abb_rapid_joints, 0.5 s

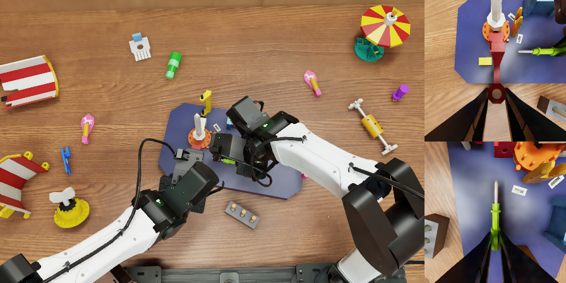R joints 34 102 62 -43 -5 -43, 268 -46 45, 5 15 -99, 98 -20 2, 13. L joints -47 73 31 -23 -17 -31, 217 89 60, 49 -10 -87, -21 -98 -1, 27. Camera 30 36 886, 33 -1 -94, -2 -100 0
T_ROB_R: MoveAbsJ [34.5,102.2,62.4,-42.9,-5.4,-43.5], vmax, fine, tool0;
T_ROB_R: g_MoveTo 13.3;
T_ROB_L: MoveAbsJ [-47.3,72.5,31.3,-23.4,-17.2,-31.0], vmax, fine, tool0;
T_ROB_L: g_MoveTo 27.1;

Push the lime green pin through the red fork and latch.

T_ROB_R: MoveAbsJ [33.8,104.4,64.2,-42.6,-6.6,-43.3], vmax, fine, tool0;
T_ROB_R: g_MoveTo 9.2;
T_ROB_L: g_MoveTo 0.0;
